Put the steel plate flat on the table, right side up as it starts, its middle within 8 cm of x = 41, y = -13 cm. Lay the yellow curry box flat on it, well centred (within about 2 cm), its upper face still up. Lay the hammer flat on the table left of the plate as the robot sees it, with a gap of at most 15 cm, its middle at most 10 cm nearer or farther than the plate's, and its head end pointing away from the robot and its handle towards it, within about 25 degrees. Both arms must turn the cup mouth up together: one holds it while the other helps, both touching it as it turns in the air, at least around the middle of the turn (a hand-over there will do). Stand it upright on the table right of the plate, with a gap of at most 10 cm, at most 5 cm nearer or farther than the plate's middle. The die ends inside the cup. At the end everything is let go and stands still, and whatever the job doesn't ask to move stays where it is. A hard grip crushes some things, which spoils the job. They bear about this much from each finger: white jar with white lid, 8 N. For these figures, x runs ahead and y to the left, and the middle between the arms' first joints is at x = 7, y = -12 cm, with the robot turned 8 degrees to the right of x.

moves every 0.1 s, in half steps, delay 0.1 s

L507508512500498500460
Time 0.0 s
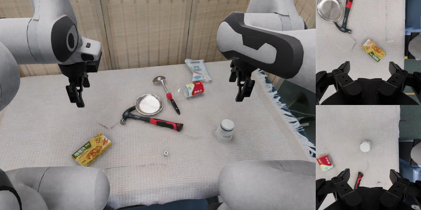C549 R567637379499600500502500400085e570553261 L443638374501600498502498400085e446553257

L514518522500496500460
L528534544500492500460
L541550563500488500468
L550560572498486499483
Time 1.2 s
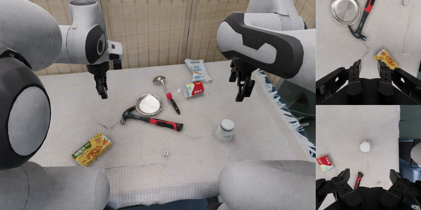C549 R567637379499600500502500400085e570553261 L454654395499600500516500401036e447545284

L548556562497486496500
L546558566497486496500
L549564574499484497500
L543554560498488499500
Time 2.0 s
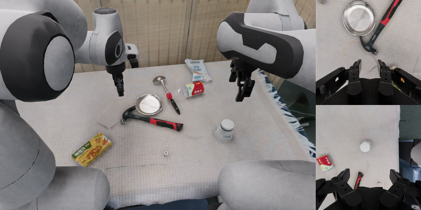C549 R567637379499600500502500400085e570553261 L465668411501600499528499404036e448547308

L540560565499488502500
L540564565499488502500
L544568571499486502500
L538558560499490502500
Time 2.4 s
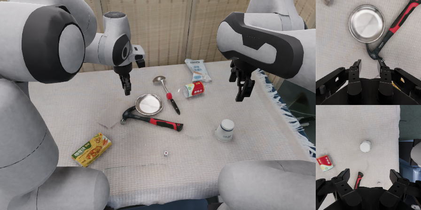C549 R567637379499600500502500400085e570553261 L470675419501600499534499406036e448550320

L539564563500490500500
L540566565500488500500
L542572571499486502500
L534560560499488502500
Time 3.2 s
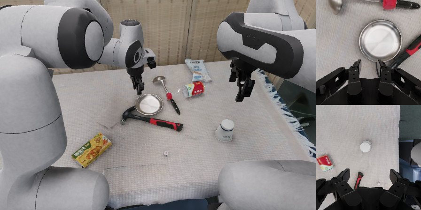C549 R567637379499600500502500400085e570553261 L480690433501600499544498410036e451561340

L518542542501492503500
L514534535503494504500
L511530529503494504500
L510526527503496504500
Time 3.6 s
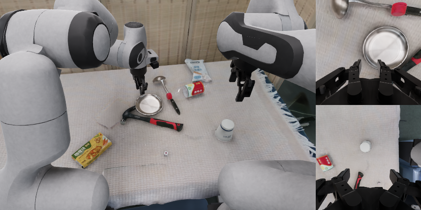C549 R567637379499600500502500400085e570553261 L482694438502600499547498412036e452565345

L509524524
L509524524501496503500
L509526524
L509524519
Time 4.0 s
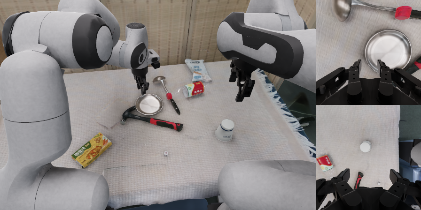C549 R567637379499600500502500400085e570553261 L483696440502600499548498412036e453567347

L506520516
L504516511
L502514510
L501512507
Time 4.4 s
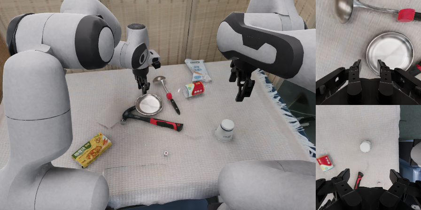C549 R567637379499600500502500400085e570553261 L484697441502600499549498413036e453569349

L499510506
L501510507
L502508505
L501506503
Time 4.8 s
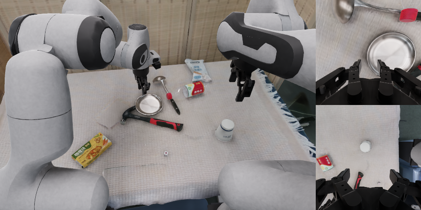C549 R567637379499600500502500400085e570553261 L484698442501600499549499413036e454569349

hold
hold
hold
hold
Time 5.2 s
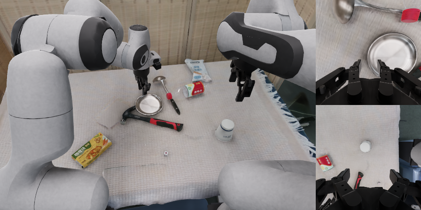C549 R567637379499600500502500400085e570553261 L484699442500600499549499413036e454570350

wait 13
L499504497
L499512497
L499530497
L499548497
L500558500
L499564502
L500556504
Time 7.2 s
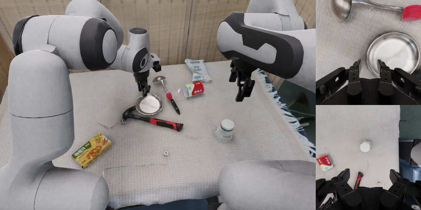C549 R567637379499600500502500400085e570553261 L484703442500600499549499413036e454571351

L499544506
L500528509
L502518510
L501512512
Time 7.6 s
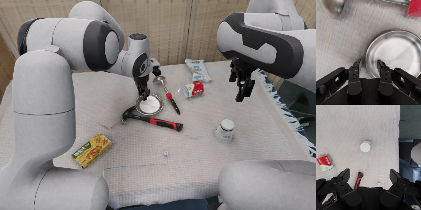C549 R567637379499600500502500400085e570553261 L484708441501600499549499413036e454573353

L501510512
L501510512
L501510512
L502510510501498503464
L503510508501498503464
L504510506500498500465
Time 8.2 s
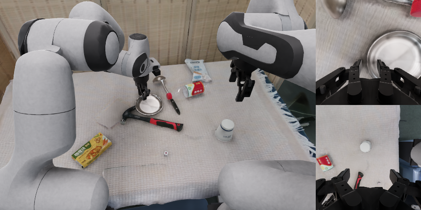C549 R567637379499600500502500400085e570553261 L484708442500600499549499413027e454574353

L503506504500500500480
L500512496497500501486
L496512494497500501486
L496512494497500501487
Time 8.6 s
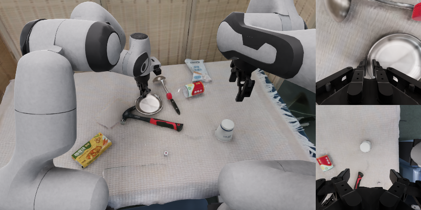C549 R567637379499600500502500400085e570553261 L485708443500600500549500413014e455574354

L496512494
L496512494
L496512494
L496512494
L498510495
L500508496
L505500498496500498490
L509494500493500497490
L509476500482500492490
L511458501472500485490
L510438502463500476490
L508424506455502468488
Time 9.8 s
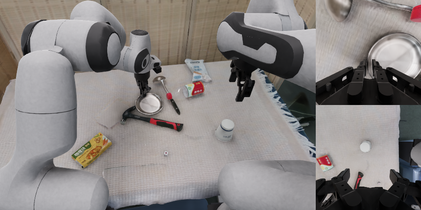C549 R567637379499600500502500400085e570553261 L485705443501600493551494414012e454575354

L504412500456500466489
L503404495461498466491
L503388475472490469492
L506372454481486474493
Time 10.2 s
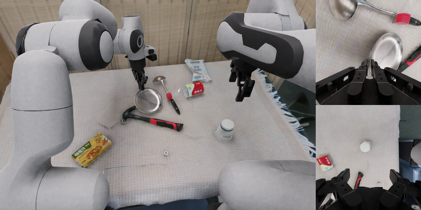C549 R567637379499600500502500400085e570553261 L483695443511596474551472419007e450577356

L503364427488482479493
L497354402492480483493
L497384408494484489493
L491412392495484491493
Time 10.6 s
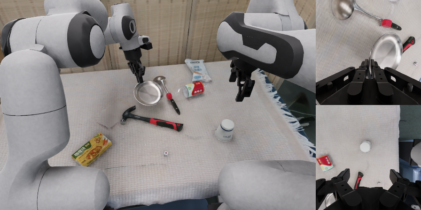C549 R567637379499600500502500400085e570553261 L482680440521593471556464425007e447571351

L490440380493484490493
L490458376493484490493
L485470372496482489493
L482476373498480490493
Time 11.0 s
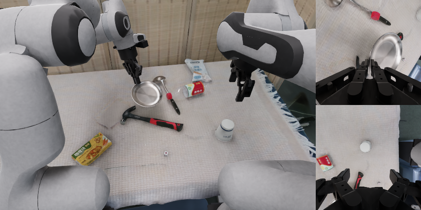C549 R567637379499600500502500400085e570553261 L480673428524592470561461431007e445561340

L481476370500480491493
L487478395501486494493
L487480395501486494493
L488482393502484492493
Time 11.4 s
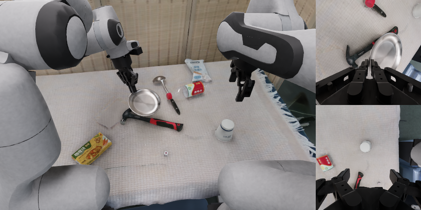C549 R567637379499600500502500400085e570553261 L477672414528591470566459437007e445554330

L485488385502482492493
L480506382502480492493
L479522384502480492493
L481530394502482492493
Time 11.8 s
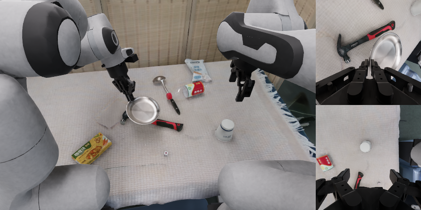C549 R567637379499600500502500400085e570553261 L475674402532590471570457444007e445550321

L484546406502484492493
L485558418502484492493
L487566428502484490493
L491548445503490493493
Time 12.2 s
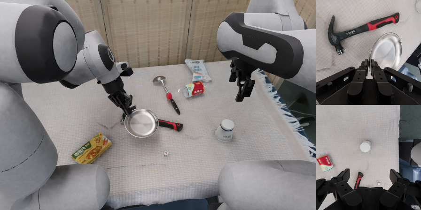C549 R567637379499600500502500400085e570553261 L473682391536589473575455451007e445549316

L491554454503492493493
L495558464503494493493
L497564470502494492493
L499550473502496492493
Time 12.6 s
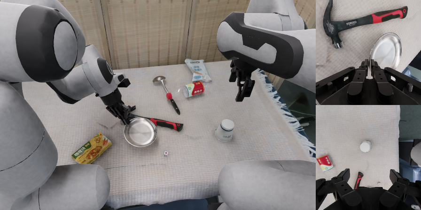C549 R567637379499600500502500400085e570553261 L471690385537589475577455455007e445549318

L500546480502498492493
L504540486502500492493
L502536490503500493493
L504532491503500493493
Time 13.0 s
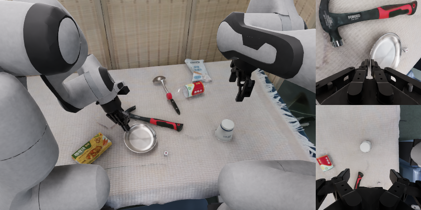C549 R567637379499600500502500400085e570553261 L470698384538589475578454456007e444551323

L506522492503500493493
L508516493503500493493
L507514494503502493493
L508514497503502493493
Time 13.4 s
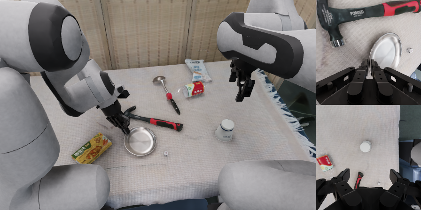C549 R567637379499600500502500400085e570553261 L470702383538589475578454457007e444553327

L508514497503502493493
L510514498503500493493
L508516497503500495493
L508514497503500495493
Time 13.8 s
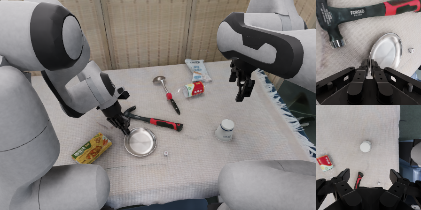C549 R567637379499600500502500400085e570553261 L470704383539589475577454456007e444553328

L508512497503500495493
L506510496504500495493
L506508496504500495493
L506508496504500495493
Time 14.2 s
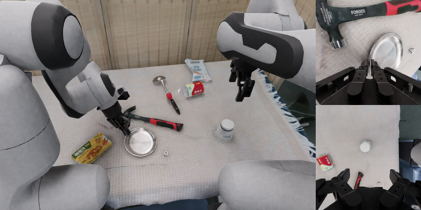C549 R567637379499600500502500400085e570553261 L470704383539589474577454457007e444554329

L506508496504500495493
L505506494
L503504493
L502500492
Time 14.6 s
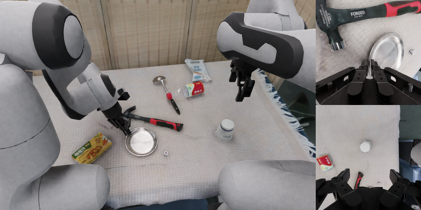C549 R567637379499600500502500400085e570553261 L471706383540588476577453456007e444554330

L499498493
L498498495
L498496495
L498496495
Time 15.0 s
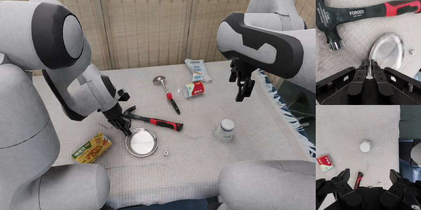C549 R567637379499600500502500400085e570553261 L471706383541588476577453456007e443554330

L497496496
L499496497
L499496497500502500514
L499496497500502500514
L499496497500500500514
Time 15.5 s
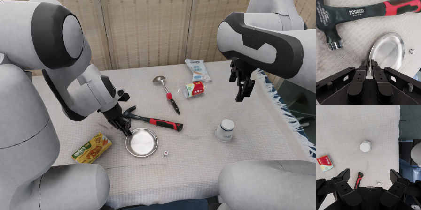C549 R567637379499600500502500400085e570553261 L471706383541588476576453456011e443554330

L498494499500500500505
L498494504
L499492506
L499492506
L499494506
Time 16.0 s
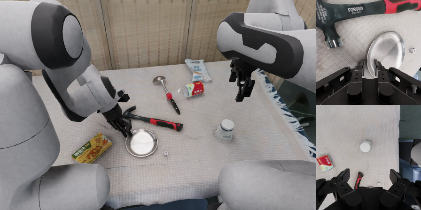C549 R567637379499600500502500400085e570553261 L471706382541588476576453456021e443554330

L500496504
hold
hold
L500490500
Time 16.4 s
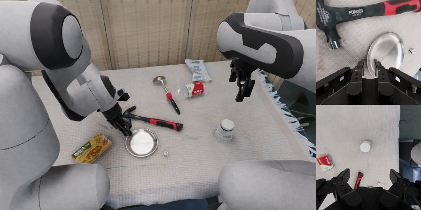C549 R567637379499600500502500400085e570553261 L471705383540588477576453455021e444554329

L500480500
L488462492500502504540
L475446486500504509540
L448444469503508521540
L426450454505510531540
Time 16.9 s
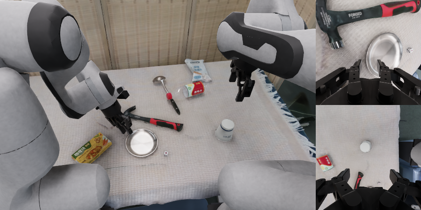C549 R567637379499600500502500400085e570553261 L470702383539589477576455453041e444552325

L437464455504508529538
L433476449505508531525
L426488450506510534513
L434496458506508529500
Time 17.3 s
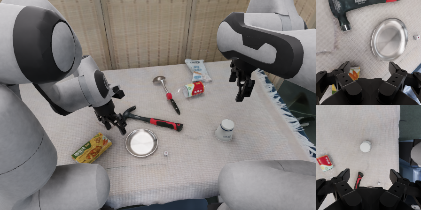C549 R567637379499600500502500400085e570553261 L460696378525594477579467448084e445548314

L427504457507510532500
L425508458509510533500
L429508462508510530500
L438510467507508528500
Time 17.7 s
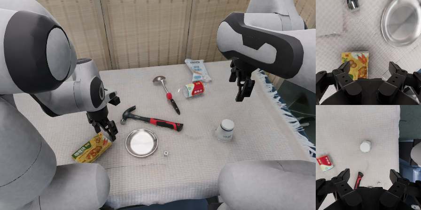C549 R567637379499600500502500400085e570553261 L449697372509597479579480442085e445547308

L448508474507506523500
L457508480508506521500
L466508484508504517500
L471506486507504514500
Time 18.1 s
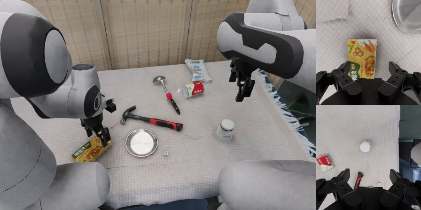C549 R567637379499600500502500400085e570553261 L442698368497598480578490439085e445546306

L478504490506504511500
L480504491504502511500
L481504493504502511500
L483504494506502511500
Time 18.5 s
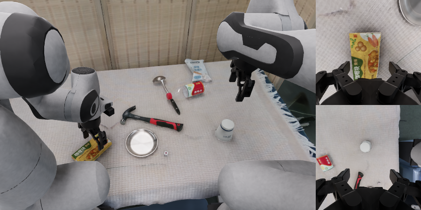C549 R567637379499600500502500400085e570553261 L438699366492598481577494437085e445546305

L485504495507502510500
L491504496506502507500
L496502498505502504500
hold
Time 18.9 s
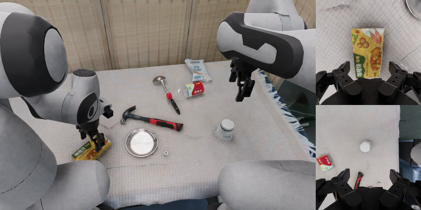C549 R567637379499600500502500400085e570553261 L436700365488598482577497436085e445546305

hold
hold
L499502502
L498506499
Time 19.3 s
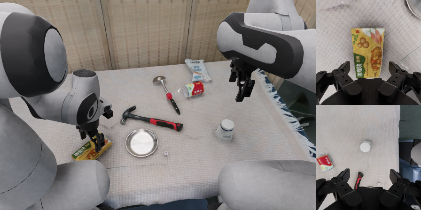C549 R567637379499600500502500400085e570553261 L436700365487598482576498436085e445546305

L495514496
L492522494
L494532495
L496542498
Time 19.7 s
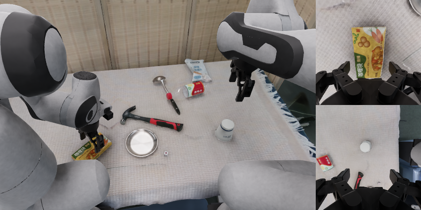C549 R567637379499600500502500400085e570553261 L435700365486598485576501435085e445546306

L502552501
L505558503
L505554503495500496500
L505548504495500496500
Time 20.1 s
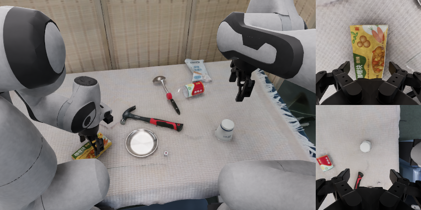C549 R567637379499600500502500400085e570553261 L434704364485598486576503435085e443547309

L500536509495498496500
L499526513495498496500
L496520514
L496518514
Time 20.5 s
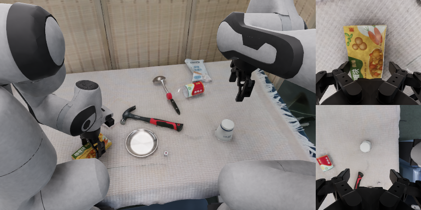C549 R567637379499600500502500400085e570553261 L435708363485598485576501434085e441548314

L496518514
L497518512
L498518510496500498460
L499516506496500498460
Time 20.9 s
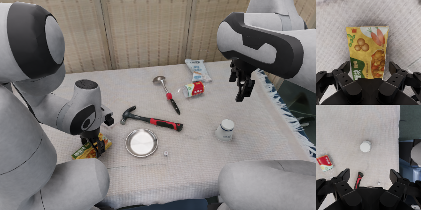C549 R567637379499600500502500400085e570553261 L435708364486598485576501435084e441548315

L502512501496500498460
L504504497498500499460
L507498494498500499460e504498495
L507498494498500499460
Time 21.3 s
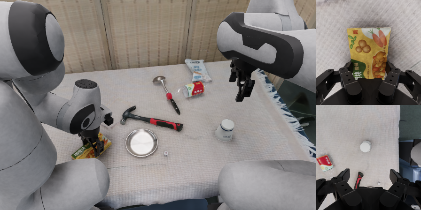C549 R567637379499600500502500400085e570553261 L434709365486598484576500435066e440549317

L507498494498500499460
L507498494
L507498494
L507498494
L507498494
L509486495
L513474495498498499490
L535452501498488499490
L558428503497480501490
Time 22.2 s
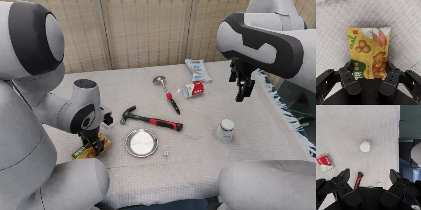C549 R567637379499600500502500400085e570553261 L435709365488598484577499437066e440549316

L581420507499474502490
L595418509502470505490
L594426507502468505490
L596444503502464505490
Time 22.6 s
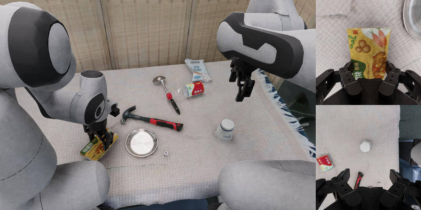C549 R567637379499600500502500400085e570553261 L445702368491598481585498448066e445547312

L598458502501464503490
L598470502499462502490
L601476501497462501490
L605480503497460501490
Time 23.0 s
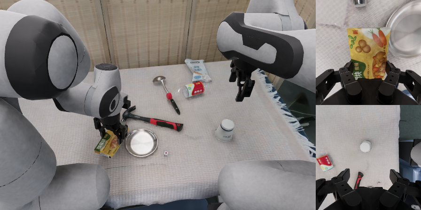C549 R567637379499600500502500400085e570553261 L458698371493598482593500464066e449547308

L605486503496462500490
L607492502496460500490
L607496502495460497490
L589498498495466497490
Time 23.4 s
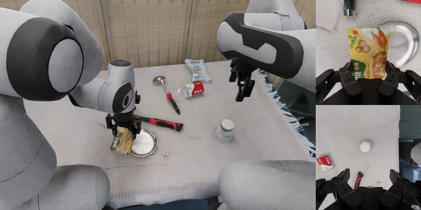C549 R567637379499600500502500400085e570553261 L471697373496598482598501482066e451547311

L577498496495472497490
L566496496494476499490
L554500492496484500490
L546504491496490498490
